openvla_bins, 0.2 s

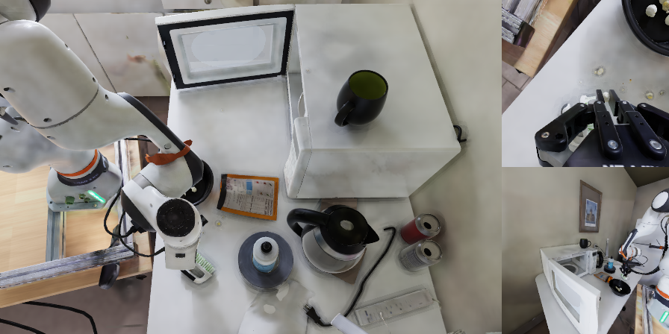R -177 201 904, -12 32 94, 71 -63 31, 15. Camera 960, 0 -46 -89

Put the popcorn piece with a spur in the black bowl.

128 128 129 128 128 128 36
